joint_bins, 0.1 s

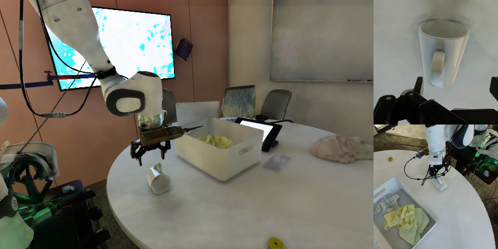R joints -29 11 35 -147 14 156 -93, 444 85 120, -1 19 -98, -100 8 2, 88. Camera 225 -549 473, 50 81 -30, 84 -54 -6

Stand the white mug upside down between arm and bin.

140 130 121 132 105 123 153 255
